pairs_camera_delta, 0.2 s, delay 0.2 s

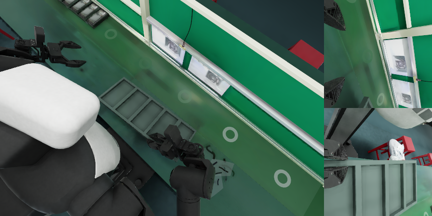R -60 145 720, -71 -11 70, 58 -65 49, 12. L -417 -289 820, 76 -17 63, 41 88 -25, 92. Camera 968, 0 -27 -96

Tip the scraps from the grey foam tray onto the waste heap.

R: position x=-32 y=-31 z=+131 rotation rx=+3.7 ry=+5.6 rz=+6.8 grip=-12
